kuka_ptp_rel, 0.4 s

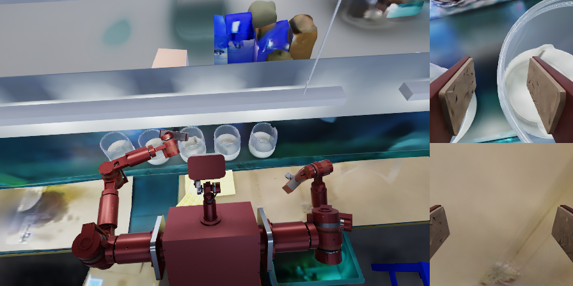R joints 159 -59 -87 -115 38 133 -25, 338 -427 104, 25 -1 -97, 59 -79 16, 74. L joints -30 82 2 -73 -51 70 -61, 650 169 191, 62 -5 -78, -18 -98 -8, 36. Camera -180 -13 1280, 57 -2 -82, -6 -100 -2

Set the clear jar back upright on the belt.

L: PTP_REL {A1 -1.50, A2 -0.94, A3 -1.21, A4 -3.24, A5 -0.66, A6 2.75, A7 -0.75}
L: GRIP(61.6)
